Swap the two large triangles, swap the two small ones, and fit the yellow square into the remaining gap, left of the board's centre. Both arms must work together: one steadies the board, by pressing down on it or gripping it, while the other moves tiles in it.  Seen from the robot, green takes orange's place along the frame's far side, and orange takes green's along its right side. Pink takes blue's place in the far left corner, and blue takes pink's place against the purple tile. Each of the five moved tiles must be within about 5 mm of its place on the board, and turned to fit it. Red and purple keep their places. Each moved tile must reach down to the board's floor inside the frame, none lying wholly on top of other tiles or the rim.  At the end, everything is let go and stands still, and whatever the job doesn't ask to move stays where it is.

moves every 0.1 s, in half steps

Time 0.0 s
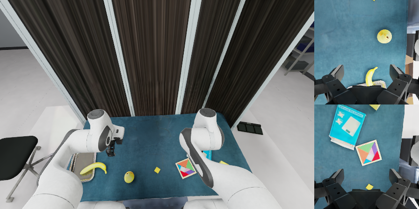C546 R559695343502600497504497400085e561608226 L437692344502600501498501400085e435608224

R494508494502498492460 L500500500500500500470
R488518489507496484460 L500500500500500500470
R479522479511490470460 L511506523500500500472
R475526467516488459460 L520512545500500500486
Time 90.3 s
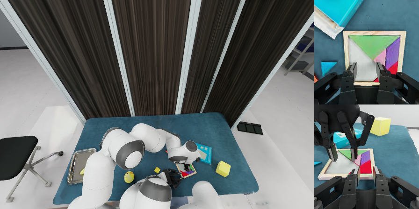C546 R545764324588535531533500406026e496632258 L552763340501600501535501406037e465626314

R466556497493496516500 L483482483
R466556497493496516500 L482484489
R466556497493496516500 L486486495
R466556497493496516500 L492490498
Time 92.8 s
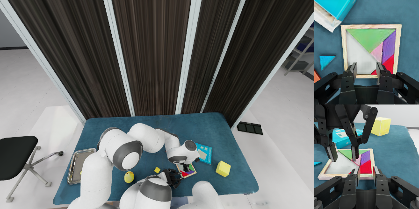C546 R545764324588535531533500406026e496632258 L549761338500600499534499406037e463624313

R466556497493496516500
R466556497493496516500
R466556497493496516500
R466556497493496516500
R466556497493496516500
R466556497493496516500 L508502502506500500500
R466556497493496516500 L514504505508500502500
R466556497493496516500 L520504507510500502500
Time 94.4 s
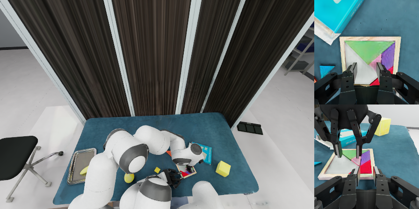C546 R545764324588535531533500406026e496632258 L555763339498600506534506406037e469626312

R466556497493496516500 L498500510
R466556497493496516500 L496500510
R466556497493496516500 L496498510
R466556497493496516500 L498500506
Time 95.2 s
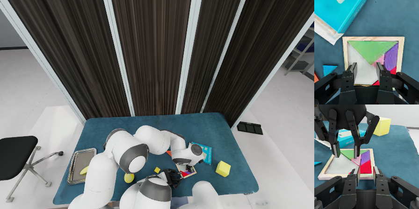C546 R545764324588535531533500406026e496632258 L555763340497600508534509406037e469627312

R466556497493496516500
R466556497493496516500 L500502500
R466556497493496516500 L500506500
R466556497493496516500 L500510500
R466556497493496516500 L500512500
R466556497493496516500 L500514500
R466556497493496516500 L502514500
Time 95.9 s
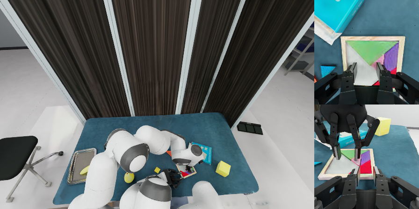C546 R545764324588535531533500406026e496632258 L555765340497600508534508406037e470627313

R466556497493496516500 L502510502
R466556497493496516500 L502506502
R466556497493496516500 L502506502
R466556497493496516500 L502506502
R466556497493496516500 L502506502
R466556497493496516500 L502506502
R466556497493496516500 L502506502
R466556497493496516500 L502506502
R466556497493496516500 L500510502
R466556497493496516500 L498512504
R466556497493496516500 L494514506
R466556497493496516500 L490514508
R466556497493496516500 L484514509
R466556497493496516500 L477514513
R466556497493496516500 L471514515
R466556497493496516500 L465514518
R466556497493496516500 L461514520
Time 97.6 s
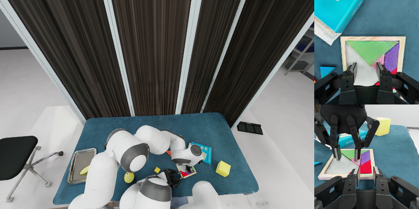C546 R545764324588535531533500406026e496632258 L555765340497600508534508406037e470628313

R466556497493496516500 L455514522
R466556497493496516500 L455512524
R466556497493496516500 L449512526
R466556497493496516500 L445512528
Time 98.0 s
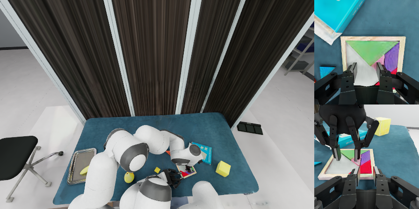C546 R545764324588535531533500406026e496632258 L554765340499600507535507406037e469628313

R466556497495496516500 L443512528
R466556497493496516500 L443512528
R466556497493496516500 L443512528502502506500
R466556497493496516500 L443512528502502506500
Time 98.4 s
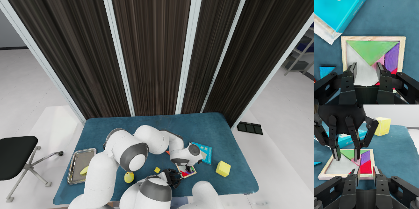C546 R545764324588535531533500406026e496632258 L554765340500600507535507407037e469627313

R466556497493496516500 L443512528502502506500
R466556497493496516500 L443512528502502506500
R466556497493496516500 L443512528502502506500
R466556497493496518500 L443512528502502506500
R466556497493496516500 L443512528502502506500
R466556497493496516500 L443512526502502508500
R466556497493496518500 L443510522502502508500
R466556497493496516500 L441508519502502508500
R466556497493496516500 L441508517502502508500
R466556497493496516500 L441506515502502508500
R466556497493496518500 L439506511502502508500
R466556497493496516500 L440504509502502508500
R466556497493496516500 L440504507502502508500
R466556497493496516500 L440504507502502508500
R466556497495496518500 L440504505502502508500
R466556497493496516500 L442504505502502508500
R466556497493496516500 L442504505502502508500
R466556497493496516500 L444504506502502506500
R466556497493496516500 L444504506502502506500
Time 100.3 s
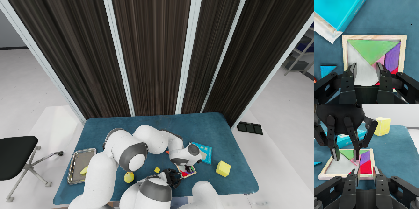C546 R545764324588535531533500406026e496632258 L554765341500600507535507406037e468627313

R466556497493496516500 L444504506502502506500
R466556497493496516500 L444504506502502508500
R466556497493496516500 L444504506502502508500
R466556497493496516500 L444504506502502508500
R466556497493496516500 L442500505502502508500
R466556497493496516500 L440498507502502508500
R466556497493496516500 L438498509502502508500
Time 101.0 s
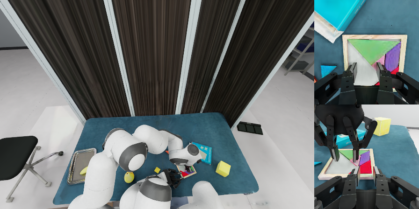C546 R545764324588535531533500406026e496632258 L553765341501600508535507406037e468627313

R466556497493496516500 L437498511502502508500
R466556497493496516500 L439498511502502508500
R466556497493496516500 L442498507502502508500
R466556497493496516500 L442498507500504508500
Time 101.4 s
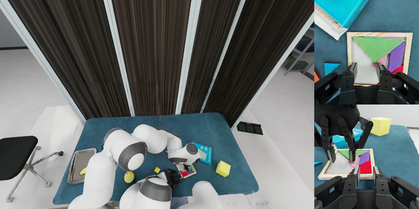C546 R545764324588535531533500406026e496632258 L552765342500600508536507407037e467627313

R466556497493496516500 L442496507500504508500
R466556497493496516500 L442496507500504506500
R466556497493496516500 L442496507500504506500
R466556497493496516500 L446496504500504506500
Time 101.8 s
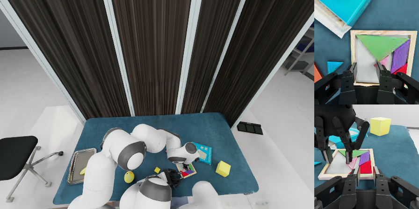C546 R545764324588535531533500406026e496632258 L550765344500600508536507407037e466626314

R466556497493496516500 L450496500500504506500
R466556497493496516500 L452496496500504506500
R466556497493496516500 L454496496500504506500
R466556497493496516500 L454496496500504506500
R466556497493496516500 L454496496500504506500
R466556497493496516500 L454496496500504506500
R466556497493496516500 L454496496500504506500
R466556497493496516500 L452496496500504506500
R466556497493496516500 L450496498500504506500
R466556497493496516500 L448496500500504506500
R466556497493496516500 L448496500500504506500
R466556497493496516500 L446494500500506506500
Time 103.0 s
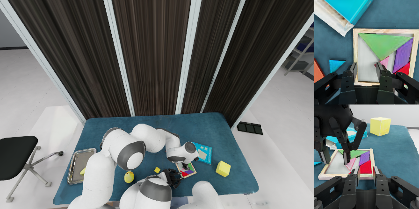C546 R545764324588535531533500406026e496632258 L549765345500600508536507407037e466626314

R466556497493496516500 L446494500500506506500
R466556497493496516500 L448494498500506506500
R466556497493496516500 L452494496500504506500
R466556497493496516500 L460492494500504506500
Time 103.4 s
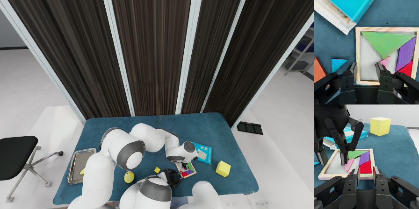C546 R545764324588535531533500406026e496632258 L548765346500600508536507407037e465626314

R466556497493496516500 L468488495500504506500
R466556497493496516500 L478486495500504506500
R466556497493496516500 L490482494500504506500
R466556497493496516500 L498478494
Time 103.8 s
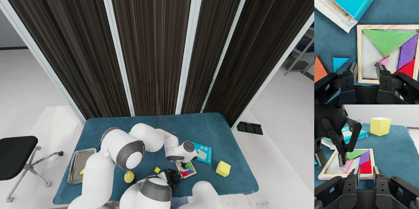C546 R545764324588535531533500406026e496632258 L547765346499600508535508407037e465626314

R466556497493496516500 L504476494
R466556497493496516500 L506466494
R466556497493496516500 L506456492
R466556497493496516500 L509460480496506502500
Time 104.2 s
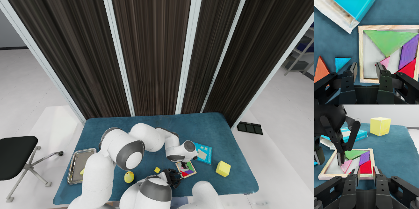C546 R545764324588535531533500406026e496632258 L547764347498600509534509406037e465626314

R466556497493496516500 L509466470492512500500
R466556497493496516500 L505472470492510500500
R466556497493496516500 L501478470490510502500
R466556497493496516500 L499482468490510502500
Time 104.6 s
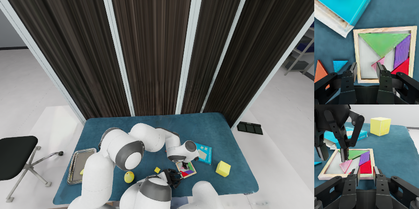C546 R545764324588535531533500406026e496632258 L549762345499600507529507405037e464625313

R466556497493496516500 L500486464488512499500
R466556497493496516500 L502488462486512499500
R466556497493496516500 L502490462486512499500
R466556497493496516500 L502492462486510499500
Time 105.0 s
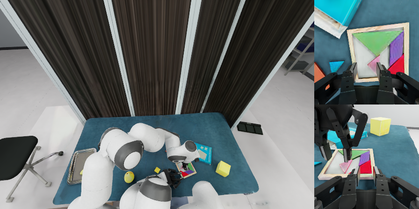C546 R545764324588535531533500406026e496632258 L549762343499600505523505403037e464625313

R466556497493496518500 L501492466488508499500
R466556497493496518500 L501494470488504499500
R466556497493496516500 L501494474488502499500
R466556497493496518500 L503494476490500500500
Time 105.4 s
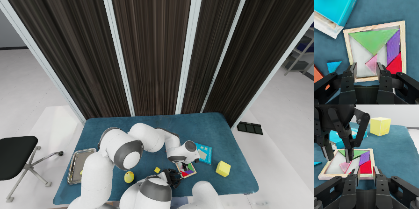C546 R545764324588535531533500406026e496632258 L549762342500600504521504402037e463625314

R466556497493496518500 L503492476490500500500
R466556497493496516500 L503492476490500500500
R466556497493496516500 L503492480492500500500
R466556497493496516500 L501496488
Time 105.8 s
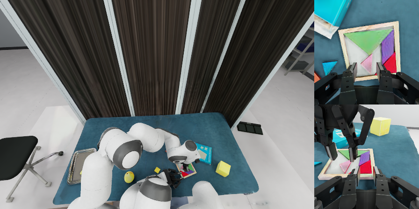C546 R545764324588535531533500406026e496632258 L550761339500600500521500402037e463625314

R466556497493496518500 L498498496
R466556497493496516500
R466556497493496516500
R466556497493496518500
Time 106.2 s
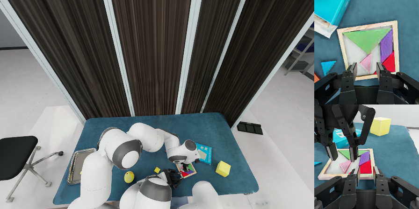C546 R545764324588535531533500406026e496632258 L549761339500600499521499402037e462625314

R466556497493496516500
R466556497493496518500
R466556497493496518500 L502506504500504500500
R466556497493496516500 L504512508500508500500
R466556497493496516500 L504516510500510500500
R466556497493496518500 L504520510502506500500
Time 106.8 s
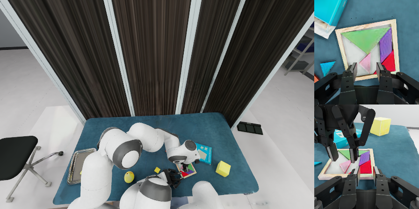C546 R545764324588535531533500406026e496632258 L549762339500600499518499402037e462625314

R466556497493496516500 L505524512
R466556497493496518500 L505522514
R466556497493496518500 L507518516
R466556497493496518500 L511514517
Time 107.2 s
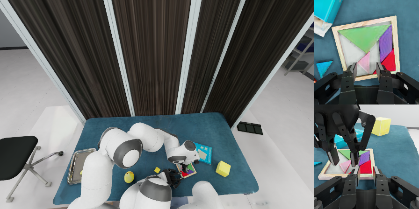C546 R545764324588535531533500406026e496632258 L548764338499600497518498402037e463626315

R466556497493496518500 L513510517506504498500
R466556497493496516500 L513508519506504498500
R466556497493496518500 L513510517504502498500
R466556497493496518500 L510512510
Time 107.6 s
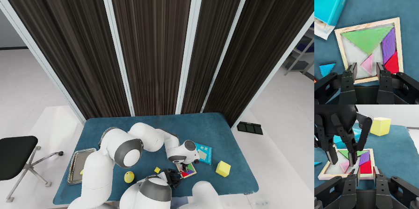C546 R545764324588535531533500406026e496632258 L549764340500600499517499401037e463627316

R466556497493496518500 L508512504
R466556497493496518500 L504510500
R466556497493496518500 L502506500
R466556497493496516500
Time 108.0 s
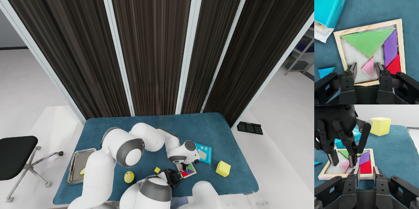C546 R545764324588535531533500406026e496632258 L550766340500600499516499401037e464629317

R466556497493496516500
R466556497493496516500 L500496500
R466556497493496518500 L500496500
R466556497493496518500 L498496498
R466556497493496516500 L498496498
R466556497493496518500 L498496498
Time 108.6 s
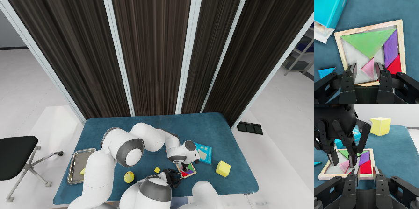C546 R545764324588535531533500406026e496632258 L550766340500600499517499401037e464629317

R466556497493496518500 L498496498
R466556497493496516500 L498496498
R466556497493496516500 L498496500
R466556497493496518500 L496496500
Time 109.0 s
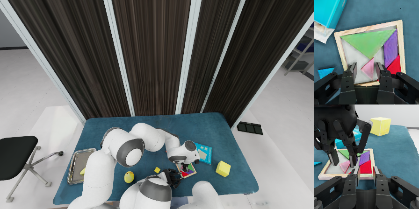C546 R545764324588535531533500406026e496632258 L550766340500600499517499401037e464629317

R466556497493496518500 L496496500
R466556497493496516500 L496496500
R466556497493496518500 L496496500
R466556497493496518500 L496496500
R466556497493496518500 L496496500
R466556497493496518500 L496496500
R466556497493496518500 L496496500
R466556497493496518500 L496496500
R466556497493496518500 L496498500
R466556497493496518500 L496498498
R466556497493496518500 L496500498
R466556497493496518500 L496500498
R466556497493496518500
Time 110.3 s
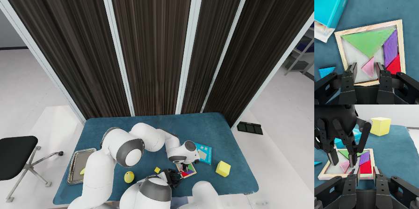C546 R545764324588535531533500406026e496632258 L550766340500600499517500401037e464628317

R466556497493496518500
R466556497493496518500
R466556497493496518500
R466556497493496518500 L502500500500500500470
R466556497493496518500 L502500500500500500470
